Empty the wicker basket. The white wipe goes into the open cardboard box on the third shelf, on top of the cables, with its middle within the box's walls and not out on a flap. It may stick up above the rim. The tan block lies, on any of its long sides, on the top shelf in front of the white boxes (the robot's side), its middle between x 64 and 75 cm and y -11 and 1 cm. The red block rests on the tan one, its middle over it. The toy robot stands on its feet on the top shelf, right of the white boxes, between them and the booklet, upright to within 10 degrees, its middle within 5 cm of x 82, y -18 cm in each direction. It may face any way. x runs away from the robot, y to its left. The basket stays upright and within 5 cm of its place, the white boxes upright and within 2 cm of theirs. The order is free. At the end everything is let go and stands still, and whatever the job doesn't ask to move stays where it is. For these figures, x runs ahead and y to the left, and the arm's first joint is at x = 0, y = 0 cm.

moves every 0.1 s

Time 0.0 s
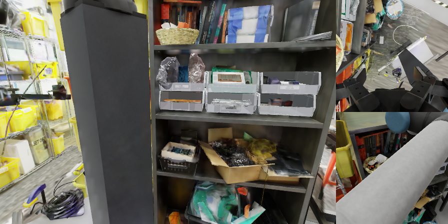C516 R520405411496600497504498400085

R501503504503494498469
R503507509506488497469
R505513516512476494469
R507519523517467492490
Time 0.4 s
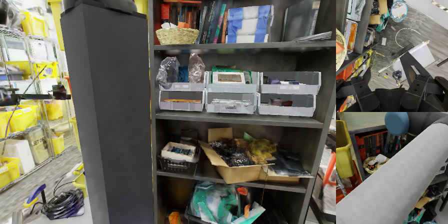C516 R521406413499600502514502401062

R508523528521459490485
R509526531524455489500
R509527532525452488500
R509527533525451487500
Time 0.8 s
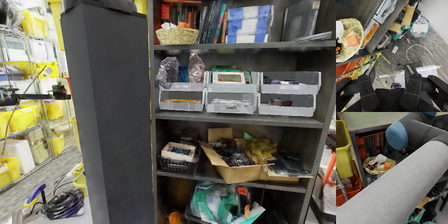C516 R523411420504598521549517414054

R509527533526451487500
R509527533526451487500
R508528533526451487500
R508528533526451487500
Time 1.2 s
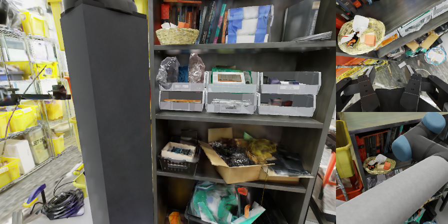C516 R526418428501590543581525446054

R508528533526451487500
R508528533526451487500
R508528533526451487500
R508528533526451488500
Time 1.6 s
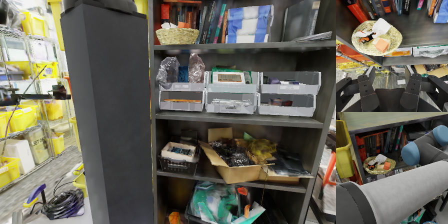C516 R528424436489580559597521490054

R504531535527451488500
R500533538527451488500
R494538543527451488500
R487542548526451488500
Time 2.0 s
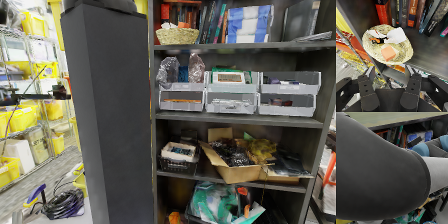C516 R529432445470568567594508533054

R485540546523457489500
R483538543521462491500
R487528531515473494500
R490518520510483496500
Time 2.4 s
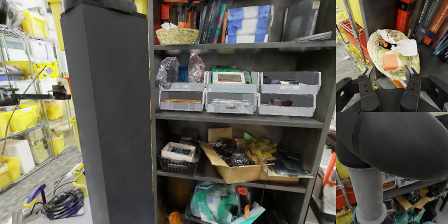C516 R526440454455561566580494560054

R494511511505490498500
R496505505502495499500
R497503503
R498502501
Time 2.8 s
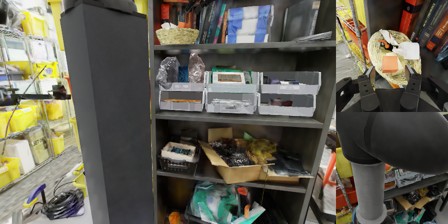C516 R525442457451559564574489566054

R498501501
hold
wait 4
R496506507500499504500
R491513514499498507500
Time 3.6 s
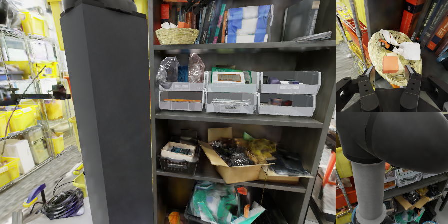C516 R524443458450559564574490567054

R483522524498497511500
R477529532498496513500
R474530534498496511500
R473529533499497508500
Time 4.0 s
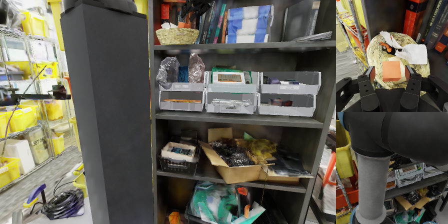C516 R520449464443555561572498569054

R476524527499498504500
R480520522
R486513515
R491509509
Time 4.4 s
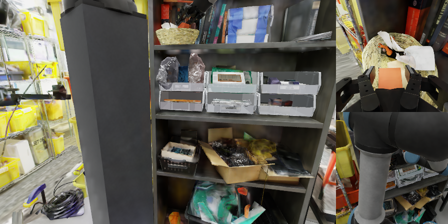C516 R515453470441554560572500570054

R494505505
R496503502
R498502501
R498501500
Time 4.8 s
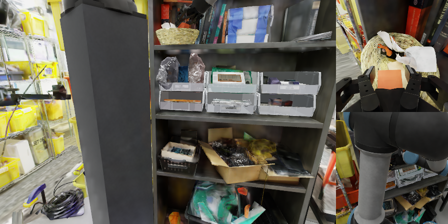C516 R514454471441554560572500570054

hold
hold
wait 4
R501500500500500500460
R501500500500500500460
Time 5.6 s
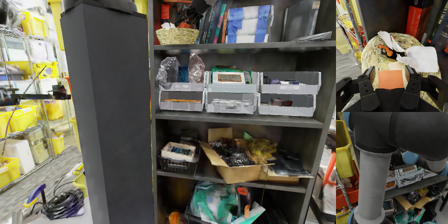C516 R514454471441553560572501570054

R501500500500500500460
hold
R503490498500500500462
R504481496500500500470
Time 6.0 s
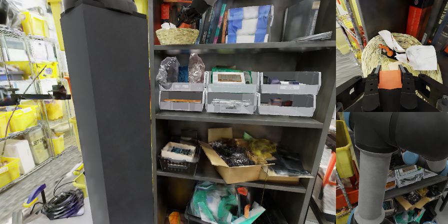C516 R514454471440553560571501570030

R510468491500500500470
R516458486500500500470
R515464488
R512473490
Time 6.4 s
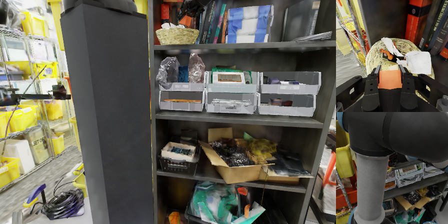C516 R516446468440553560571501570030

R507483494
R505491497
R503495498
R502497499
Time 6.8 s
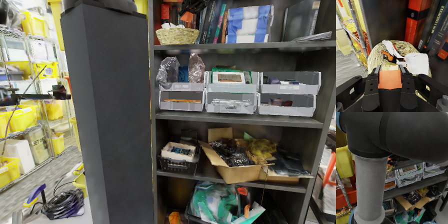C516 R517444467440553560571501570030

R502498500
R501498500
hold
hold
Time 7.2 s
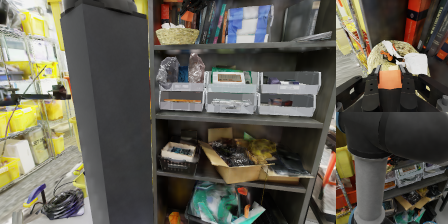C516 R518443467440553560571501570030

hold
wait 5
R507501503498508500490
R514502505497515499490
R527503510493528499490
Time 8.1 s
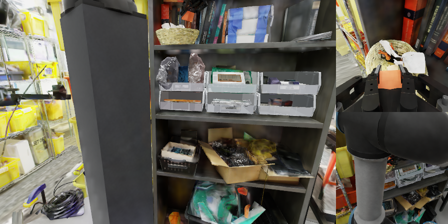C516 R519443468444554562575501566030

R538503513491538498490
R546503516489547498490
R551502517488552498490
R555504518488555498490
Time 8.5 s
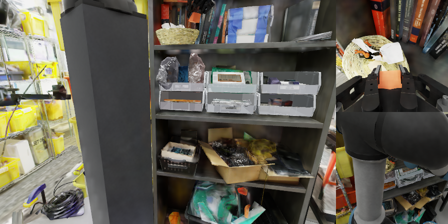C516 R530444471469562572593504536030

R558507518487558499490
R565517521487560499490
R572526523487561498490
R577537525487561498490
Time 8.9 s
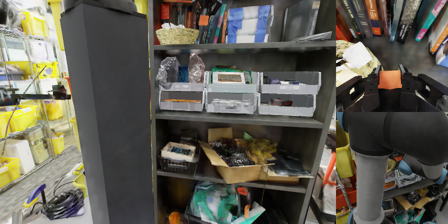C516 R544448475503571570599505491030

R580546526488560497490
R564550522491547498490
R547552518494534498490
R528545513497520499490
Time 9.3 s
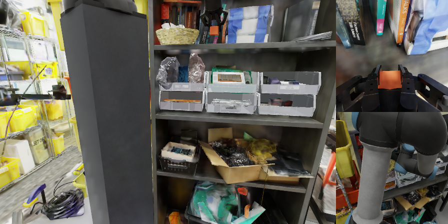C516 R561459480531577556587500451030

R515537508499511499490
R507526505499505500490
R503516503
R501509502
